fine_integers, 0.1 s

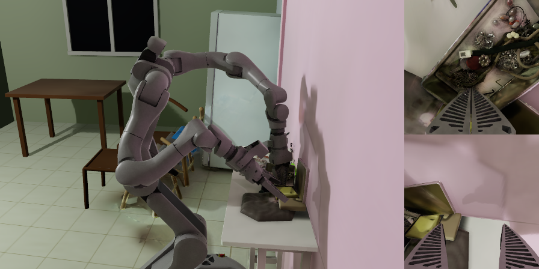R 324 -314 142, 77 3 -63, 3 -100 -2, 119. L 386 -64 23, 10 -19 -98, 88 47 0, 0. Base. Camera 27 -1571 821, 0 94 -34, 100 -1 0
32358,-31380,14194,-28123,-237,-13318,11894,38563,-6356,2252,15154,25374,-1611,0,0,0,0

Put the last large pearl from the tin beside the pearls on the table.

32374,-31376,14186,-28126,-267,-13326,11894,38534,-6276,2392,15681,25142,-1475,1300,-2,7,-3
